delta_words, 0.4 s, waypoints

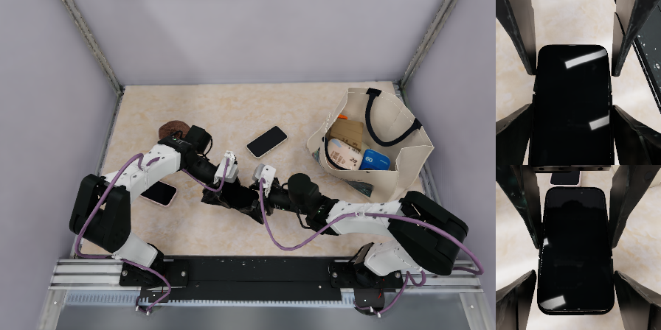R -31 823 354, -92 23 32, 34 5 94, 74. L -73 826 370, 81 50 -30, -32 -4 -95, 75. Camera 955, -3 87 49, 100 4 0

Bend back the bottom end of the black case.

R right 1 down 4 near 1 tipnear 1 tipright 1 close 1 L right 0 tipright 1 close 16
